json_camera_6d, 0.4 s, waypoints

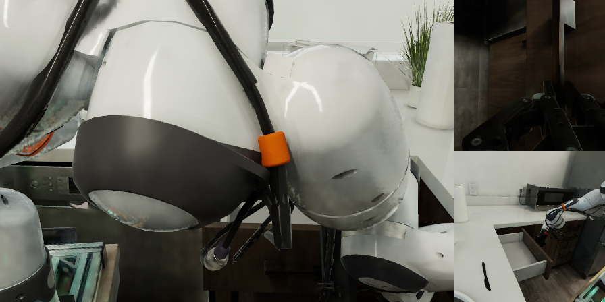R 181 235 828, -37 33 87, 4 -93 37, 15. Camera 667, 0 -91 -40
{"arm": {"position": [0.181, 0.235, 0.828], "rotation": [-0.926, -0.170, -0.336, 0.036, -0.929, 0.369], "gripper": 0.015}}

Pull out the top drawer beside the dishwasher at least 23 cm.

{"arm": {"position": [0.179, 0.239, 0.815], "rotation": [-0.925, -0.176, -0.337, 0.038, -0.924, 0.381], "gripper": 0.000}}
